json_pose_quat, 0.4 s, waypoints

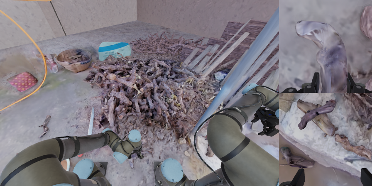R 205 -838 419, 0 0 -100, 97 -26 0, 87. L 133 -57 127, -7 -4 -100, 84 53 -8, 43. Camera -114 -67 1073, 70 0 -71, 0 -100 0
{"right": {"position": [0.205, -0.838, 0.419], "rotation": [0.000, 0.794, 0.608, 0.002], "gripper": 0.087}, "left": {"position": [0.133, -0.057, 0.127], "rotation": [0.021, -0.482, -0.875, 0.032], "gripper": 0.043}}

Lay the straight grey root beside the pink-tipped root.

{"right": {"position": [0.205, -0.838, 0.418]}, "left": {"position": [0.131, -0.057, 0.115], "rotation": [0.022, -0.482, -0.875, 0.032], "gripper": 0.002}}
